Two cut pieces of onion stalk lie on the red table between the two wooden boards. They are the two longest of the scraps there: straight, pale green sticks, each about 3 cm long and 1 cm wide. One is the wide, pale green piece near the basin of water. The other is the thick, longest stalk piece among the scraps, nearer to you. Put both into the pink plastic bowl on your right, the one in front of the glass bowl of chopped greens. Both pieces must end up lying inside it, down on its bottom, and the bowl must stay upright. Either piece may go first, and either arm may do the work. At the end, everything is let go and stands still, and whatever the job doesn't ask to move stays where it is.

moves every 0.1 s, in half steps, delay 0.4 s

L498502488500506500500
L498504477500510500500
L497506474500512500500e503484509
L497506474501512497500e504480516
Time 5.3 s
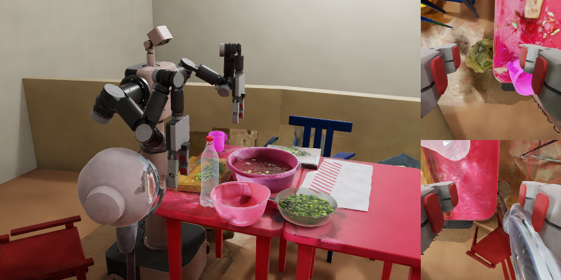C520 R475674609499600500466500406105e446621598 L548669805500600496465497406105e533617836

L499504479502510499500
L500504483500508500500
L499504479500508500500
L497506474502512499500
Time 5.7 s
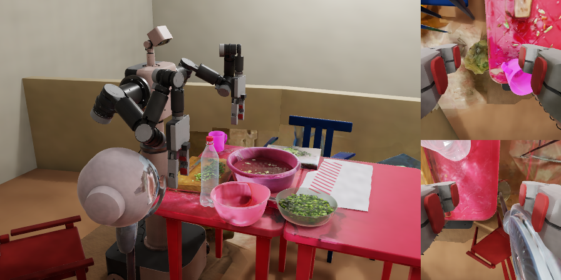C520 R475674609499600500466500406106e446621598 L547670800500600495458496409105e534616836

L497508474501514497500e503492490
L497506474499512498500e502492495
L497506475500512500500
L500504483500508500500
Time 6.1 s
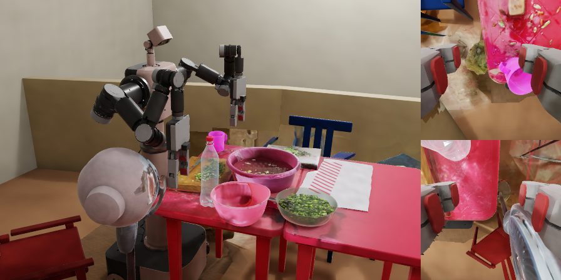C520 R475674609499600500466500406106e446621598 L546671796500600496450497413105e534615834

L498504484502508499500
L497508475502512499500
L499508473499512498500
L497508474499512498500
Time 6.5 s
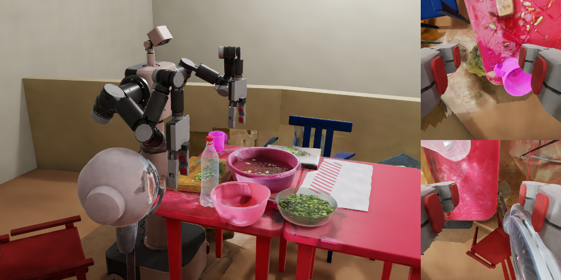C520 R475674609499600500466500406106e446621598 L545672790499600496442497418105e535614831

L497508474500514500500
L497508475500514500500
L497508475502512499500
L497510474502514499500e495512468
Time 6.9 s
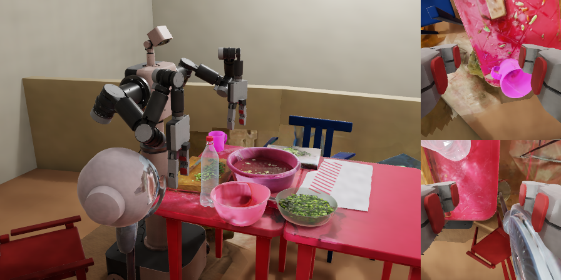C520 R475674609499600500466500406106e446621598 L545674785500600497435497424105e535614828

L497510474500514500500e493516469
L496510476500512500500
L498510477499512498500
L498510477499514498500
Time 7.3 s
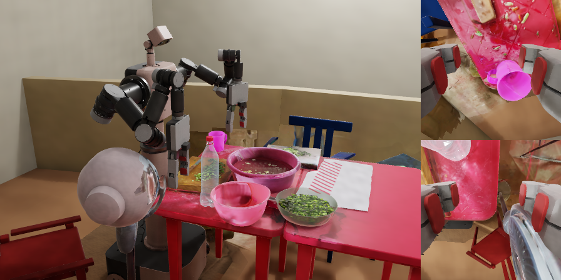C520 R475674609499600500466500406106e446621598 L544676779499600497427498432105e534614823

L497510475502514499500
L497512475502514499500e492508471
L497510480500510500500e491512476
L496510478500512500500
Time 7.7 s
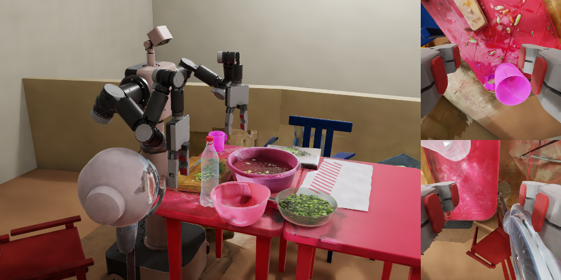C520 R475674609499600500466500406106e446621598 L543677774500600497420498440105e533616818

L498512477500514500500
L497512475500514500500
L497512475499516498500
L498510484499510498500
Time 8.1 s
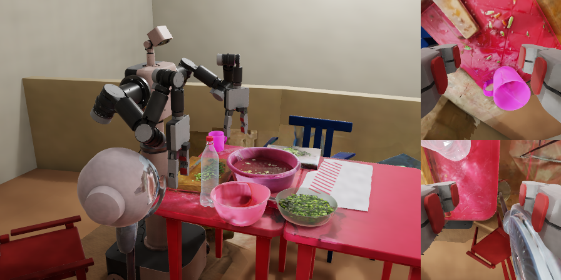C520 R475674609499600500466500406106e446621598 L542680769499600498414498448105e532617814

L498510484502510499500e490510478
L498512477502514499500e489510474
L495514474500516500500
L496516478500516500500
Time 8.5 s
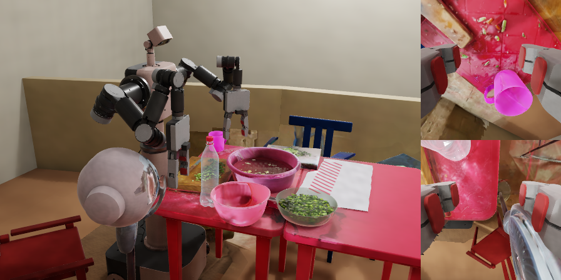C520 R475674609499600500466500406106e446621598 L541682765499600498409498458105e531618811

L499510485500508500500
L499510485499510498500
L499514479499516498500
L497516480502516499500
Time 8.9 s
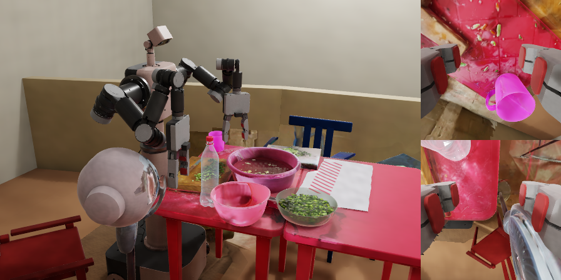C520 R475674609499600500466500406106e446621598 L541685760499600498405498469105e530619807

L498516482502514499500e488510479
L500510487500508500500e489514483
L497510486500508500500
L499512485499512498500
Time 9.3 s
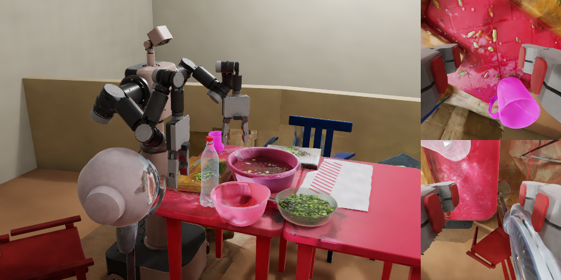C520 R475674609499600500466500406106e446621598 L540688756499600499402499479105e529619805

L499512485499510498500
L500510487500510500500
L500510489500510500500
L501510491501508497500e491510486
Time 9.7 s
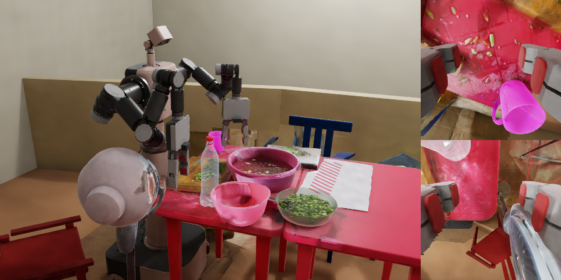C520 R475674609499600500466500406106e446621598 L540691753499600499401499487105e527620802

L499508492e488512485
L497506491500504500500
L499506492500506500500
L501506496500506500500
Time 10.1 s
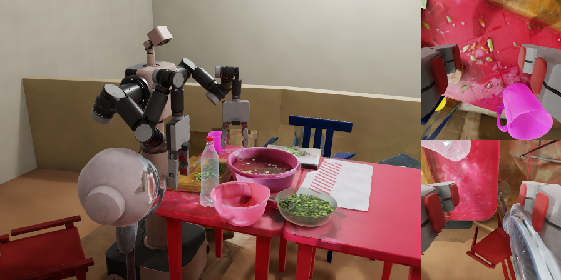C520 R475674609499600500466500406106e446621598 L539693751499600499400499496105e527621801

L500506494500506500500
L502506495
L502504495499504498500
L501504496e490510491
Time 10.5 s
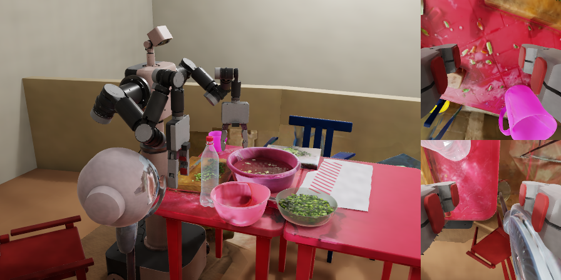C520 R475674609499600500466500406106e446621598 L539694749499600500400499500105e526622799

L499506496500502500500e490510491
L498504494500504500500
L501502496
L501502496500502500500
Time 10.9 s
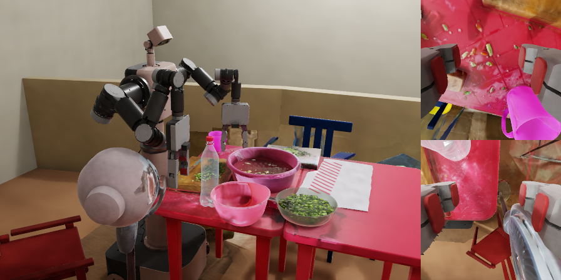C520 R475674609499600500466500406106e446621598 L539696749499600500400499503106e525622798

L501504496
L501504497500502500500
L501502497499504498500
L502502495
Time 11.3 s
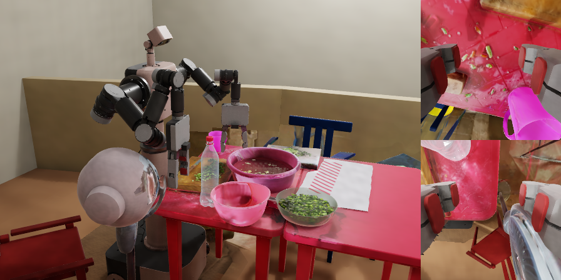C520 R475674609499600500466500406106e446621598 L539696748499600500400499506106e524623797

L501504496500502500500
L501504496
L501504496500502500500
hold
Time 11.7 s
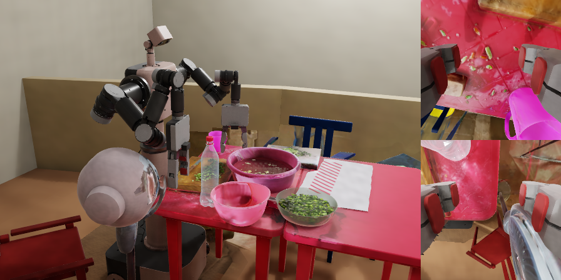C520 R475674609499600500466500406106e446621598 L538697747499600500400499508106e524623797

hold
hold
hold
L504506499499504498460
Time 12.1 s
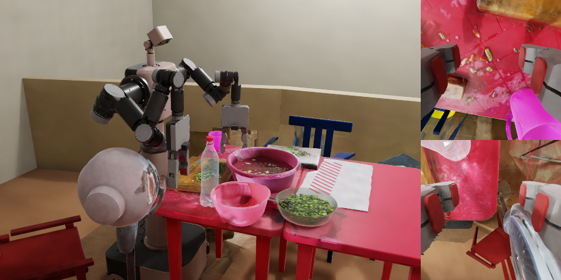C520 R475674609499600500466500406106e446621598 L538698747499600500400499510106e524623797

L503512497502506499460
L501514497502504499468
L502512499500502500470
L502512499
L500510500
L500508500
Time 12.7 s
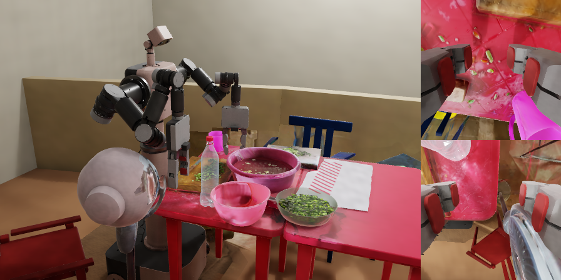C520 R475674609499600500466500406106e446621598 L539700746499600500401499512052e524623797

L500508500e492514495
L501508502e490516495
L497508499
L500506500
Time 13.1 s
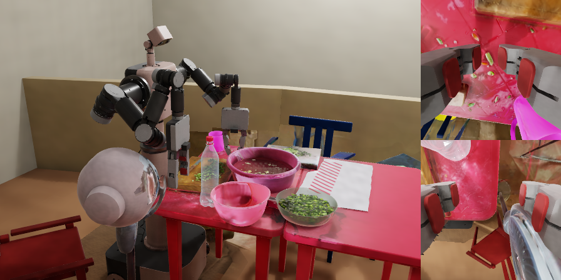C520 R475674609499600500466500406106e446621598 L538702745499600500401499514033e523625797

L502504499
L500504500
L500504500
L500506500
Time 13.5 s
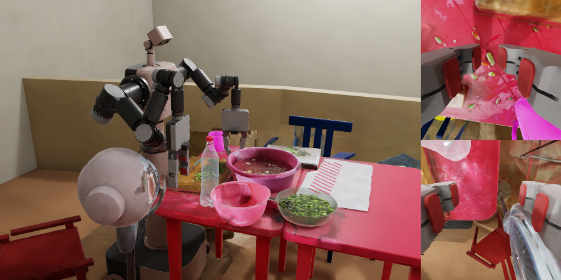C520 R475674609499600500466500406106e446621598 L539704746499600500401499513033e522627796

L500506500
L500504500
L500504500
L500504500
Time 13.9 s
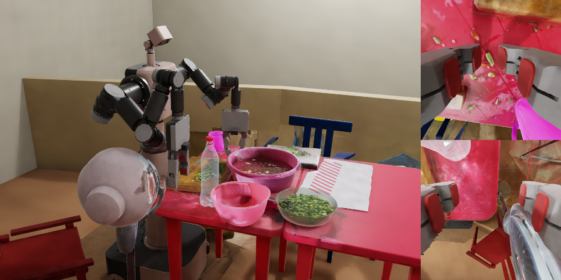C520 R475674609499600500466500406106e446621598 L539704746499600500401499513032e522627796

L502504499
L502504499
L500504500
L500506500e492512496
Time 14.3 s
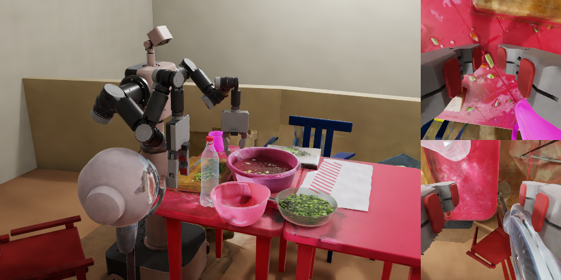C520 R475674609499600500466500406106e446621598 L538705745499600500401499513032e522628796

L500506500e492512496
hold
hold
hold
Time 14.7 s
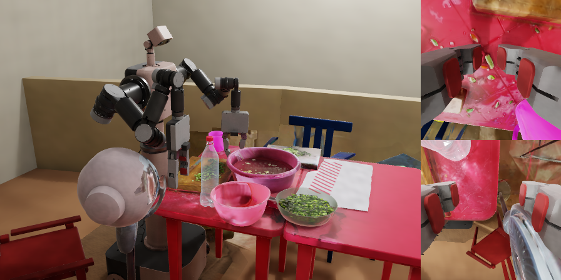C520 R475674609499600500466500406106e446621598 L539706745499600500401499514031e522628796

hold
hold
hold
hold
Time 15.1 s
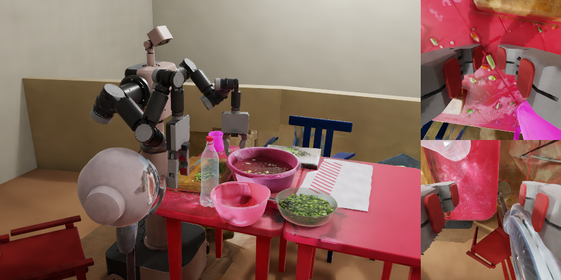C520 R475674609499600500466500406106e446621598 L539707745499600500401500513031e521629796

hold
hold
hold
hold
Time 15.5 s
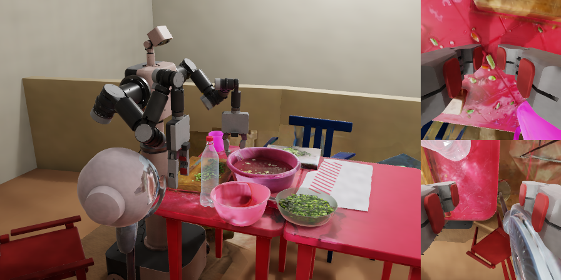C520 R475674609499600500466500406106e446621598 L539707745499600500401500513031e521629796

hold
hold
hold
hold
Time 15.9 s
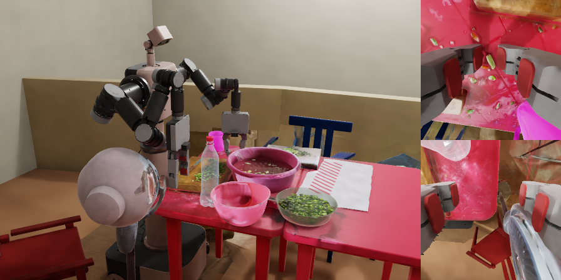C520 R475674609499600500466500406106e446621598 L539707745500600500401500513031e521629796

hold
hold
hold
hold
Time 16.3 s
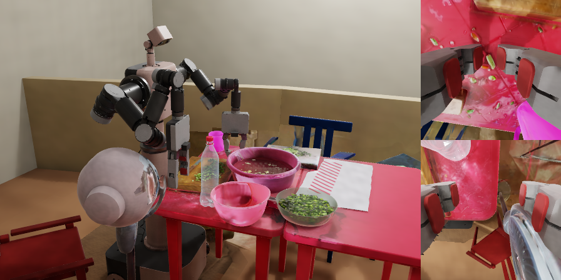C520 R475674609499600500466500406106e446621598 L539707745500600500401500513031e521629796

hold
hold
hold
hold
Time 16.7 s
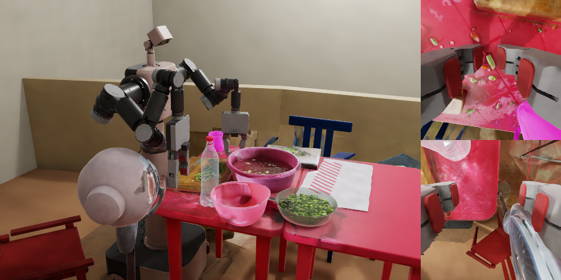C520 R475674609499600500466500406106e446621598 L539707745500600500401500513031e521629796

hold
hold
hold
hold
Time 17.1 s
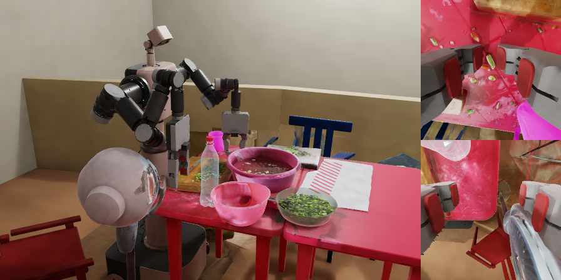C520 R475674609499600500466500406106e446621598 L539707745500600500401500513032e521629796

hold
hold
hold
hold
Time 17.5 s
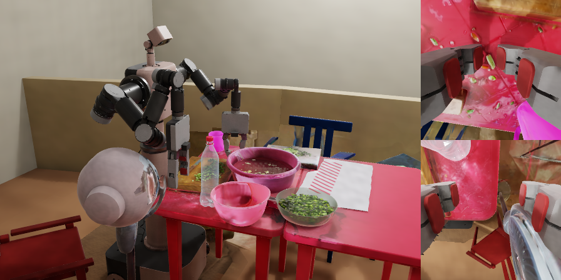C520 R475674609499600500466500406106e446621598 L539707745500600500401500513032e521629796

hold
hold
hold
hold
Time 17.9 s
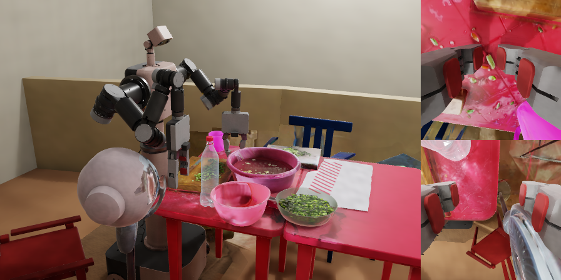C520 R475674609499600500466500406106e446621598 L539707745500600500401500513032e521629796

hold
hold
hold
hold
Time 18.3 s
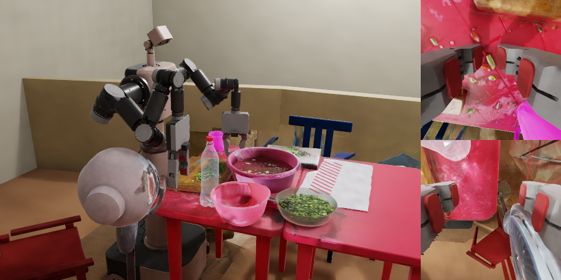C520 R475674609499600500466500406106e446621598 L539707745500600500401500513033e521629796

hold
L499502503500500500493
L498502505501498502494
L497502503501482502496
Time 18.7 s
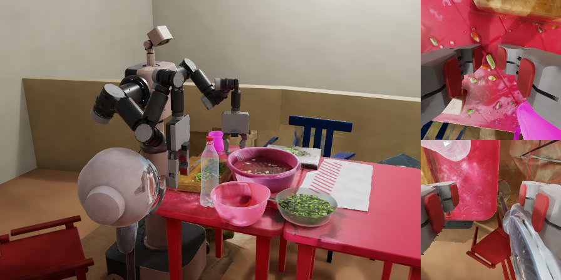C520 R475674609499600500466500406106e446621598 L539707745500600500401500513033e521629796

L500502500500468500500
L500504500500466500496
L500504500500466500494
L499504498500466500500
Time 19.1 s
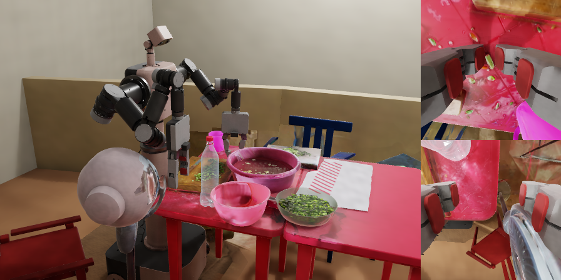C520 R475674609499600500466500406106e446621598 L539707746499600500401499510021e521630796

L497504499500466500500
L498502501500440500500
L500502500500416500500
L497500499500414500500e497502497
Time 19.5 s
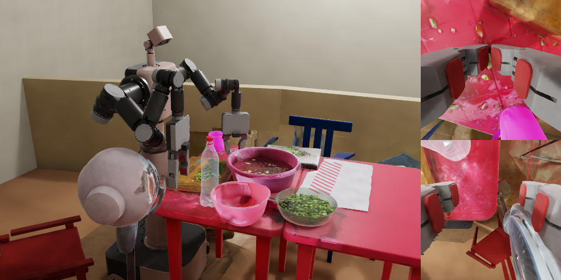C520 R475674609499600500466500406106e446621598 L539708746499600500401499484014e519632795

L497500499500414500500e500500500
L503500501502414499500
L500500500502414499500
L497500497500414500500
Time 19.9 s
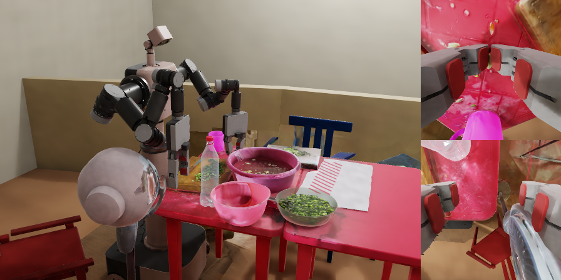C520 R475674609499600500466500406106e446621598 L539709746499600500423499436014e516634793

L497502499500414500500e495504498
L487502498500454500500e505502507
L477500500500494500500
L477500496
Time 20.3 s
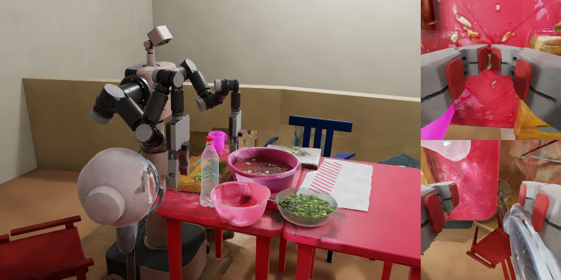C520 R475674609499600500466500406106e446621598 L539708746500600500481500402014e514635792

L489500487
L499500479e515478501
L503500478e520472501
L506498481
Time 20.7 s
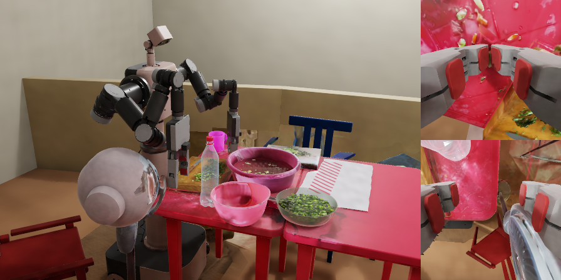C520 R475674609499600500466500406106e446621598 L536709746499600500511500401015e513636791

L504498488
L501500497500542500500
L500500500500584500500e529478521
L503500501500590500500e529476521
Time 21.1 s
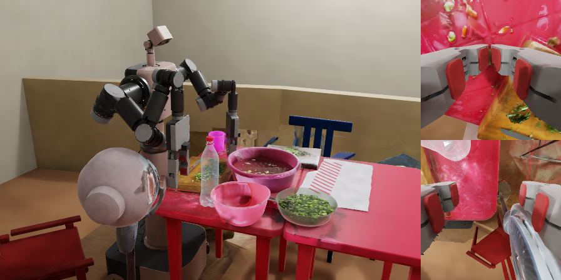C520 R475674609499600500466500406106e446621598 L535709742499600500511500401015e515633791

L506500504500590500500
L501500502500590500500
L503500503500592500500
L503498501500592500500
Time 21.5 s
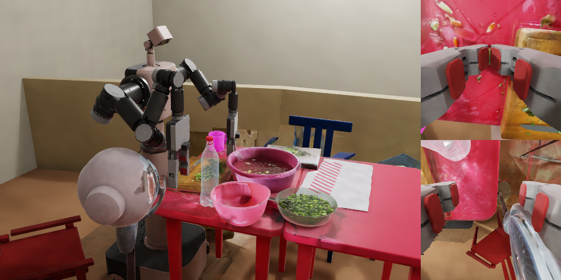C520 R475674609499600500466500406106e446621598 L535708740499600500469499405014e518630792

L503498501499590498500e501500502
L503500501498590501500e498504501
L498502501499590503500
L501500502500590500500
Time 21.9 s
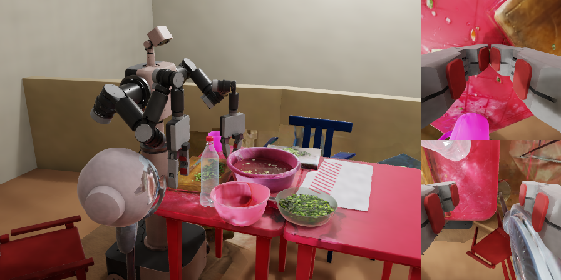C520 R475674609499600500466500406106e446621598 L535708740499600500413499450014e522626794

L503500501499592498500
L503496501500550500513e492510495
L503492501500506500513e485516488
L497488499
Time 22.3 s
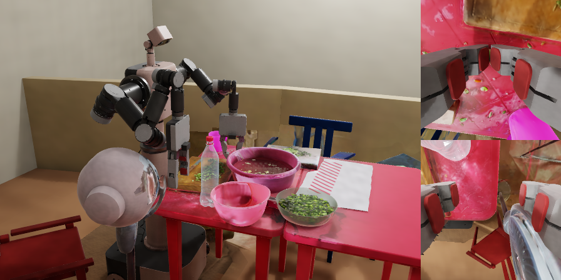C520 R475674609499600500466500406106e446621598 L535708740498600500402498520014e522625795

L498482501
L500478500
L499474498
L502476499e493494488
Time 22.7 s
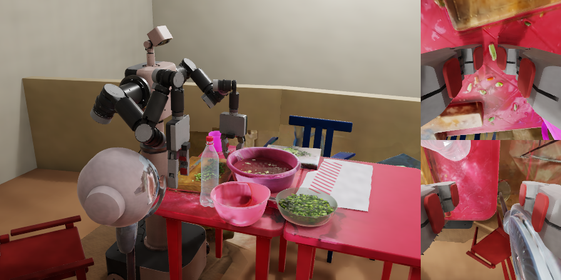C520 R475674609499600500466500406106e446621598 L536708741499600501413499549028e522625794

L502478499e493496488
L497476499
L500480500500500500540
L501488497500500500540
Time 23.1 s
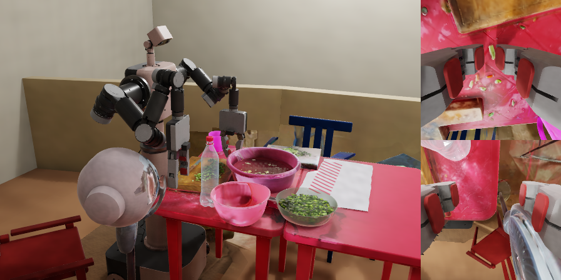C520 R475674609499600500466500406106e446621598 L536703741499600500413499549026e522623793

L501494497500500500540
L500498500500500500540
L500500500500500500521
L500500500500500500505
